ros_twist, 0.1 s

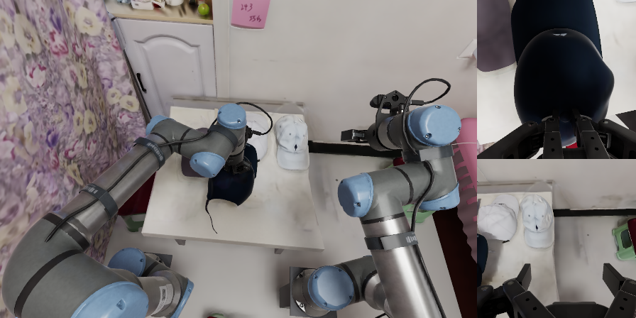R 381 -355 439, 49 1 -87, 1 -100 -1, 88. L 340 22 241, -1 1 -100, -22 -98 0, 17. Camera -93 -24 1082, 50 3 -86, 9 -100 2

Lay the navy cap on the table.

right_twist: {linear: {x: 0.000, y: 0.000, z: 0.000}, angular: {x: 0.00, y: 0.00, z: 0.00}}
right_gripper: {position: 0.088}
left_twist: {linear: {x: -0.013, y: -0.009, z: -0.244}, angular: {x: 0.01, y: 0.03, z: 0.39}}
left_gripper: {position: 0.000}
